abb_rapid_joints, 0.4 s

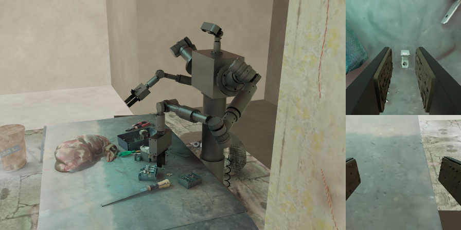R joints 61 -106 -67 -133 31 54 -10, 375 -447 122, 79 -1 -61, -3 -100 -2, 78. L joints 42 62 -33 -109 -63 85 -30, 380 277 28, 0 1 -100, -74 -68 -1, 22. Camera 849 1741 846, -32 -88 -34, -94 34 0
T_ROB_R: MoveAbsJ [61.0,-106.0,-67.2,-133.1,31.2,53.9,-9.9], vmax, fine, tool0;
T_ROB_R: g_MoveTo 78.0;
T_ROB_L: MoveAbsJ [41.9,61.8,-33.0,-108.5,-62.6,85.2,-29.7], vmax, fine, tool0;
T_ROB_L: g_MoveTo 21.9;

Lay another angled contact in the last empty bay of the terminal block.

T_ROB_L: MoveAbsJ [42.4,62.2,-32.3,-107.7,-62.0,84.3,-29.1], vmax, fine, tool0;
T_ROB_L: g_MoveTo 22.2;
